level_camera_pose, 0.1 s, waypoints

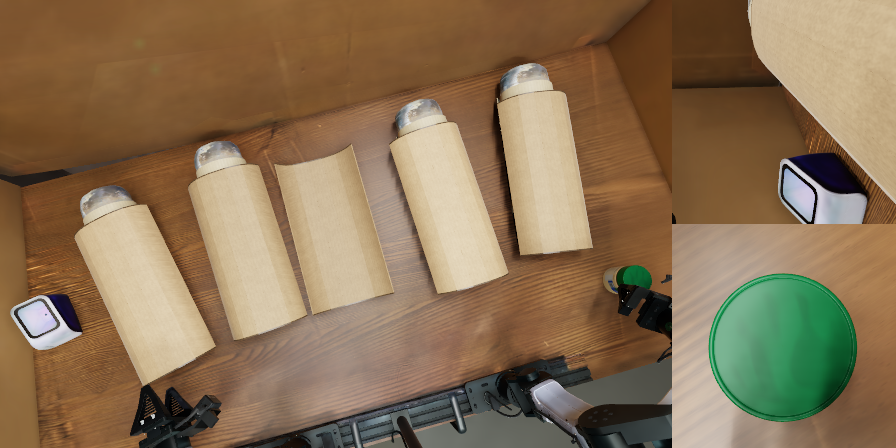R 662 910 -12, 15 87 47, 95 1 -32, 101. L -338 842 -194, -44 32 84, 21 94 -25, 73. Camera 1034, 0 99 16, 100 0 0
R665727247515587547595501468101 L415710202456532584521594475073

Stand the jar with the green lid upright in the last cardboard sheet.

L416708201456531584521595476074
